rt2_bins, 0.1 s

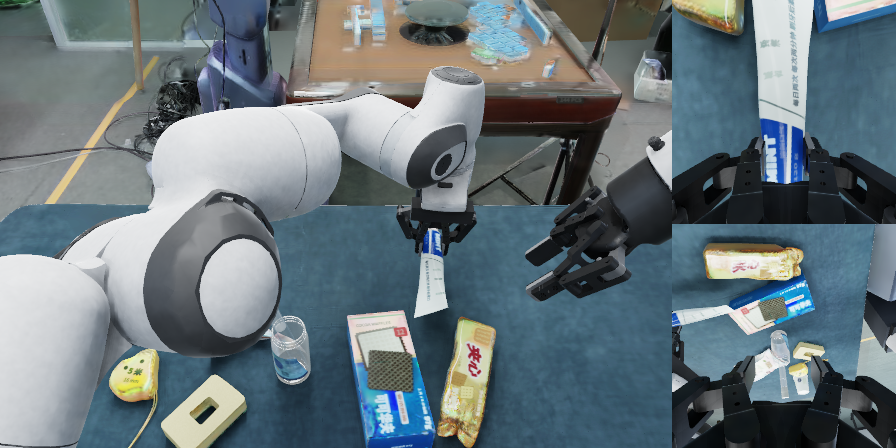R 389 -247 323, 8 57 -82, -96 28 10, 50. L 649 -187 98, 1 -1 -100, 14 99 -1, 28. Camera 9 -23 747, 73 0 -68, 0 -100 -1

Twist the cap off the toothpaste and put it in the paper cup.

0 126 135 125 142 136 102 105 127 128 149 127 127 125 255
